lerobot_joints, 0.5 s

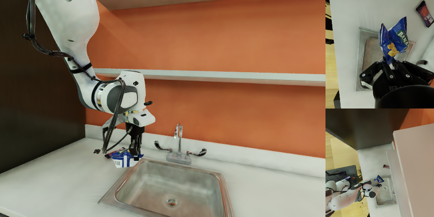R joints 2 9 -11 -140 7 159 58, 521 -81 251, 16 0 -99, 95 26 16, 25. Camera 23 -325 549, 95 27 -16, 28 -96 5
{"j1.pos": 1.9, "j2.pos": 9.1, "j3.pos": -10.6, "j4.pos": -140.4, "j5.pos": 7.4, "j6.pos": 158.7, "j7.pos": 58.1, "grip.pos": 28}

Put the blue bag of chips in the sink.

{"j1.pos": -4.9, "j2.pos": 15.7, "j3.pos": -10.7, "j4.pos": -134.9, "j5.pos": 12.9, "j6.pos": 159.8, "j7.pos": 46.4, "grip.pos": 28}
